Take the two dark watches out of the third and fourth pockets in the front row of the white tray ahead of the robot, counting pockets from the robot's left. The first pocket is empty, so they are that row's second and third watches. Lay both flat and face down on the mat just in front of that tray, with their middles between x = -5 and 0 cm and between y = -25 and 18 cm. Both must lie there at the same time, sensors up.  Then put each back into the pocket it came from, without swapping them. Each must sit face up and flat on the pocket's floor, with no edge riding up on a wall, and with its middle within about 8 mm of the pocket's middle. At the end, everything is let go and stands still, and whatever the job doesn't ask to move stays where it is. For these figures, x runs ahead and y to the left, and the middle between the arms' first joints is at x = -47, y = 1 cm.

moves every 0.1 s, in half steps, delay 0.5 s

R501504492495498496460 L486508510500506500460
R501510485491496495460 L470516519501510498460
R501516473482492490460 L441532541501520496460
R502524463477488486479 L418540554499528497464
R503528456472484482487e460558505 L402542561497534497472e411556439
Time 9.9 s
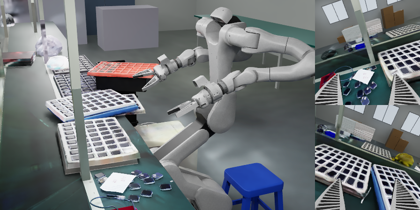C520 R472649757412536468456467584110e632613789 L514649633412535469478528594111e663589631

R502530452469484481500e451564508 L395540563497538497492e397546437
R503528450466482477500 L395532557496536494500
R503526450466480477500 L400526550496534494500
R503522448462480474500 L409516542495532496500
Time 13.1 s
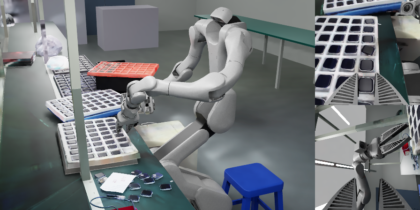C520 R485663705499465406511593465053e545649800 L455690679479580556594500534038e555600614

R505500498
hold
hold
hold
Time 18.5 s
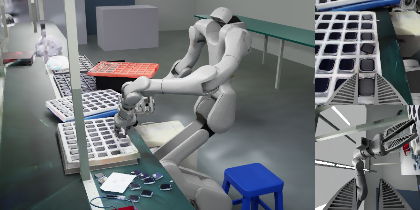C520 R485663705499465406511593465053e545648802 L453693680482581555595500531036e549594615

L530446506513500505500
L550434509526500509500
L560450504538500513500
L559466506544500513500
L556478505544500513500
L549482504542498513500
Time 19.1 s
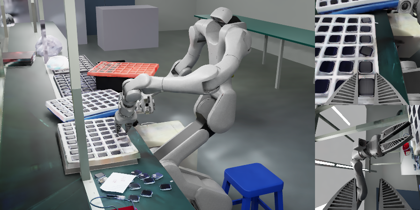C520 R485663705499465406511593465053e545648802 L455685682481579559595500531036e553593612

L549482506543498511500
L548482508543500511500
L549480511546500514500
L550476515550500515500
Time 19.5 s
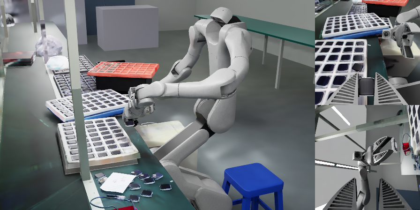C520 R485663705499465406511593465053e545648802 L466673685473552581595501531036e569597606

L558474522552500516500
L560470527554500517500
L561468543550500515500
L557466554544498513500
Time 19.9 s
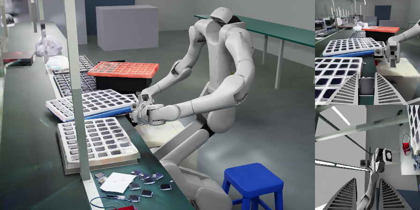C520 R485663705499465406511593465053e545648802 L473666686470526592595501531036e575605607

L535480552525500507500
L511496546508500501500e496512511
L499500527e491498501
L498496506
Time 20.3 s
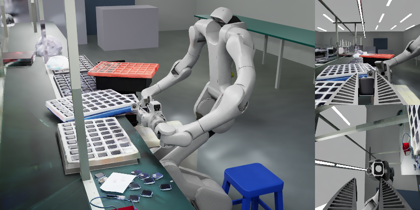C520 R485663705499465406511593465053e545648802 L485657692469484594595501531036e578619614

L496498499
hold
hold
R507496486
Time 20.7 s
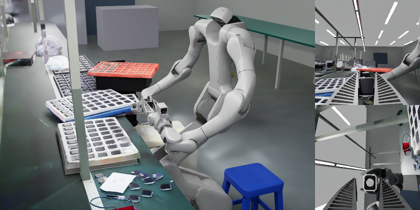C520 R485663705499465406511593465053e545648802 L489656700470477592595499531036e579624617

R516490472
R512486470
R509488475
R502492488e500498506
R501494496e496496511
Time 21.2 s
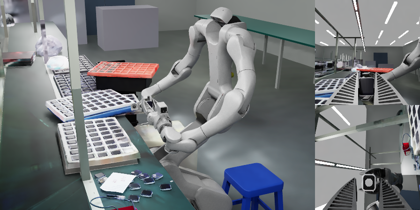C520 R486663704499465406511593465053e546648802 L488655699469476592595500532036e578624617

hold
hold
hold
hold
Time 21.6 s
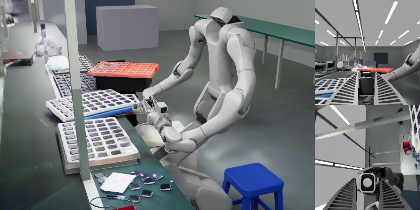C520 R488661699499464407512593464053e548649801 L488655699469476592595500532036e578624617

R498500499498500499477
R498500499498500499477
R497500501500500500489
hold
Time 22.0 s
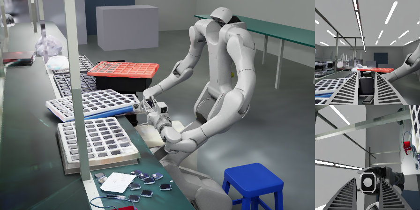C520 R488661700499465406511593465053e548648802 L488655699469476592595500532036e578624617

hold
hold
R500500500500500500506
hold
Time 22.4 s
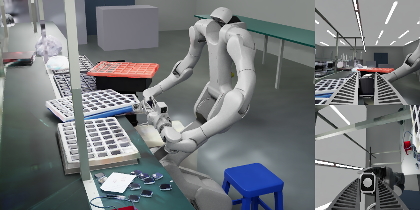C520 R488661699499464407511593465035e547648802 L488655699469476592595500532036e578624617

hold
hold
L500500500500500500515
L500500500500500500515
L500500500500500500509
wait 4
L505502480
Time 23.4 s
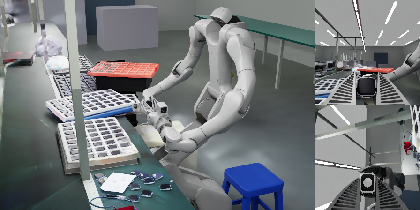C520 R487661699499464407511593465035e547648802 L488655699469476592595500532049e578624617

L508502460
R493502519 L472518452487500495500
R487502536 L439538457472500490500
R473516554515500505500 L423538473458500487500
R464528566528498510500e470464568 L422532486450498485500
R464528561539498516500e474454582 L431524493448498486500
R466532549548498519500 L437522493450500487500
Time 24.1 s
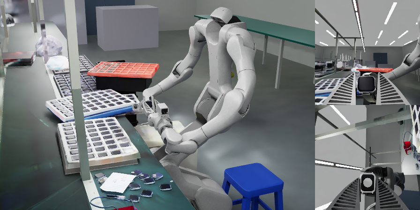C520 R487661701499464407511593464035e546648804 L488657694470479593595500531049e577621616

R474526538547498518500 L444520495452500485500
R487530531543496515500 L446518498454500486500
R491526526540498514500 L447518501455500489500
R489524526537498515500e494450555 L446518504455500489500
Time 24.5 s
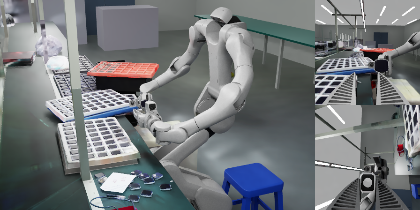C520 R481665711501479402506598479035e543643812 L474667692469514594595499531049e572611610

R492524523536496513500e489446556 L444522510454500486500
R485526524537498515500 L439526511454500486500
R484522522535498514500 L438540512455502489500
R486522521535498514500 L438552514457502489500
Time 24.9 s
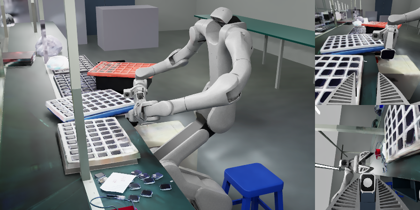C520 R475669718502510401493599510035e540635823 L465674691473547584595499531049e565599608

R485520520537498515500e486450533 L459546513475500493500
R485520520537500515500e486452529 L478534514494500500500
R483526524541498516500 L493524502
R481526523541498516500 L499512502
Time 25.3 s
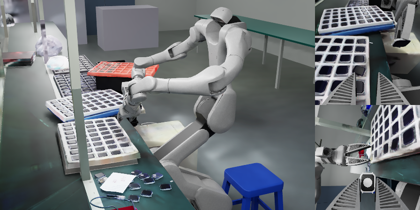C520 R472674722502534406484593534035e538626832 L455683692480574564595499531049e552592613

R478522522542498519500
R476522521544498520500e472494490
R474520521544498520500e467508478
R476518513542498519500
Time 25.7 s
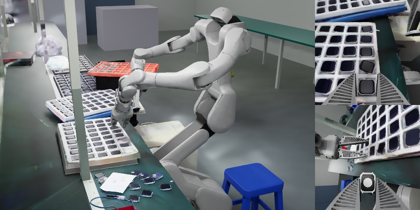C520 R469678726498558419475578557035e535619836 L449691693482581556595500531049e542591620

R473516512540498520500
R466512512538498519500
R467514510536498519500
R466516505536498519500
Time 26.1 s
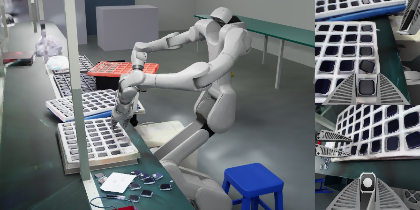C520 R466685732491580441466553578035e530615836 L449691693482581556595500531049e541591621

R471532503534498518500e414412491
R444530521538502526500e391368483
R438528521528504523500e415398483
R440530521521504520500e438424485
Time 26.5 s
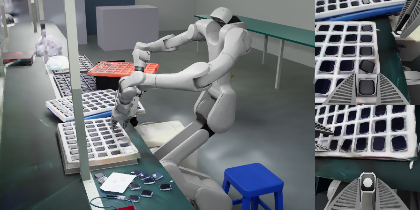C520 R462692737481593467460523589035e522616830 L449691693482581556595500531049e541591621

R443512518513504517500e461446491
R448490503504504514500e479468495
R464482494497502508500
R488494498
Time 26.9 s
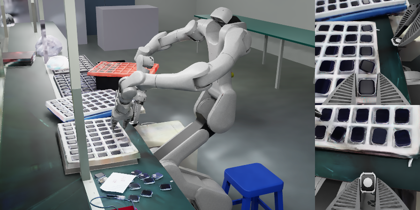C520 R465703737478596484457505590035e512609827 L449691693482581556595500531049e541591621

R496500505
R499502504
R499502504
hold
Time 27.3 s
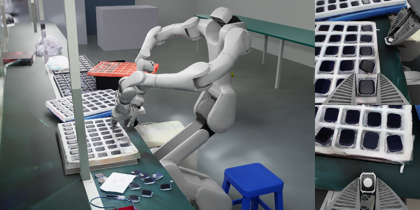C520 R458703738472595487458500591035e507603825 L449691693482581556595500531049e541591621

hold
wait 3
R500512500 L500512500500500500490
R500524500 L499524502500500500490
R503528499 L499524502500500500495
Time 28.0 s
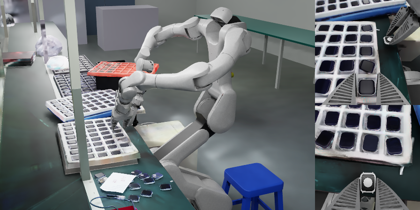C520 R458703738472595487458500591035e507603825 L449691693482581556595500531049e541592621

R504524499 L501518503
R504518499 L499508502
R504516499
R503510497e492492497
R505506498e492490497
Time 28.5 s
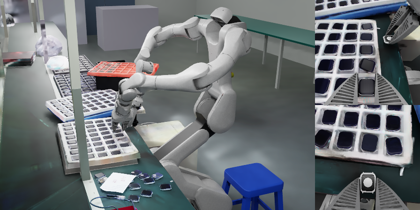C520 R457706739471595487458500591035e507603825 L449694693482581556595500531038e541593621

R500500500500500500500
R500500500
R496496499
R497494497
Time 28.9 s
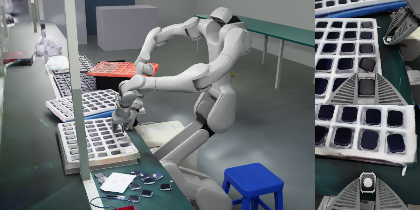C520 R459710739472595488458500591035e507604825 L449695694482581556595500531038e541593622

R501496496
R501498496
R501498496499500502519 L500504500
R501498496499500502519 L500508500
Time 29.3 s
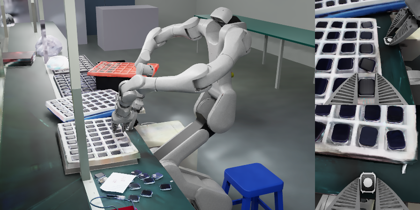C520 R458709740472595488458499591035e507604825 L449695694482581556595500531038e541593622

R501488496500500500513 L502510501
R498482499 L502510501
R500480500 L500508500
R500486500e496480505 L500506500
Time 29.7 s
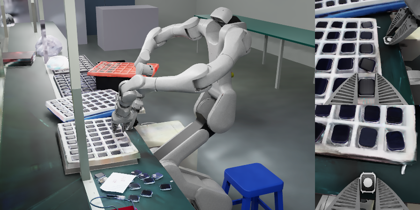C520 R458709740472595488457499590045e507604825 L449695694481581556595500531038e541594622

R500488500e494478504 L500504500
R494482494 L500504500
R496482494 L500506500
R503488499 L500506500
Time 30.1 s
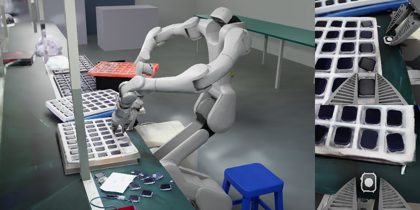C520 R458707739472595488458499591052e507603825 L449697694482581556595500531038e541594622

R502490501 L500504500
R502492501
R502494501e497484503
Re497486503
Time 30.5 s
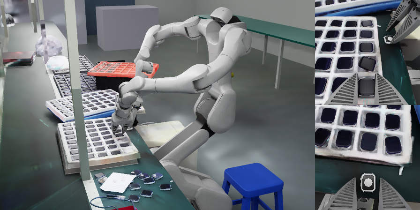C520 R457704739472595488458499591052e506600825 L449697694482581556595500531038e541594623

R496492494
R499496496
R501500496
R501500496
